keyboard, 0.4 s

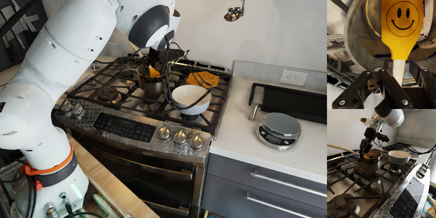R -81 496 1046, -33 86 38, -75 0 -66, 43. Camera 640, -1 60 80, 100 2 0

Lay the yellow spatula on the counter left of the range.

> d1 w1 x39
